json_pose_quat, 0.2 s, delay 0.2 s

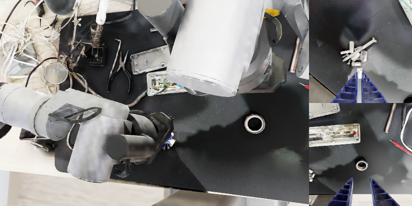R 262 -168 165, 0 0 -100, 1 -100 0, 31. L 161 26 46, 0 0 -100, 83 -56 0, 8. Camera 179 -209 696, 10 38 -92, 3 -92 -38
{"right": {"position": [0.262, -0.168, 0.165], "rotation": [0.000, -1.000, -0.005, -0.002], "gripper": 0.031}, "left": {"position": [0.161, 0.026, 0.046], "rotation": [0.001, -0.882, -0.472, -0.001], "gripper": 0.008}}

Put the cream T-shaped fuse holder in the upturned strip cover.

{"right": {"rotation": [0.000, -1.000, -0.006, -0.002], "gripper": 0.030}, "left": {"position": [0.172, 0.025, 0.053], "rotation": [-0.001, -0.889, -0.458, 0.000], "gripper": 0.001}}
